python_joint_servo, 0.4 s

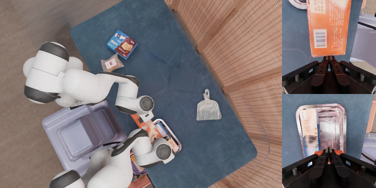R joints -6 -23 11 -174 9 151 30, 300 -233 112, 0 0 -100, -98 -20 0, 1. L joints -33 -8 -10 -157 -11 139 0, 252 5 112, -19 4 -98, -96 -21 18, 2. Camera 272 -45 1383, 4 9 -99, 92 -39 0
right.servo_j([-0.096, -0.396, 0.197, -3.029, 0.156, 2.632, 0.532])
right.gripper.move(0.001)
left.servo_j([-0.570, -0.140, -0.170, -2.737, -0.185, 2.423, -0.006])
left.gripper.move(0.002)

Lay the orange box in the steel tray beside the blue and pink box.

right.servo_j([-0.205, -0.356, 0.096, -3.002, 0.070, 2.646, 0.377])
right.gripper.move(0.000)
left.servo_j([-0.612, -0.025, -0.225, -2.609, -0.226, 2.457, -0.095])
left.gripper.move(0.000)
